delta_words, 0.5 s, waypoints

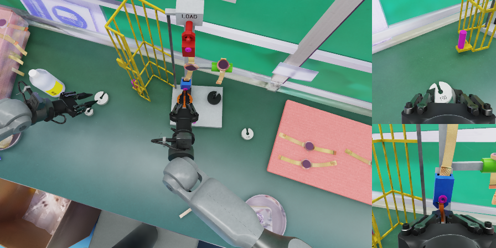R -5 841 316, 2 35 94, 100 0 -2, 8. L -353 935 327, 55 69 47, 65 1 -76, 33. Camera 997, 0 97 24, 100 0 0

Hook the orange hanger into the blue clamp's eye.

R down 2 tipaway 0 close 8 L left 18 down 4 near 13 ccw 4 tipleft 1 open 1
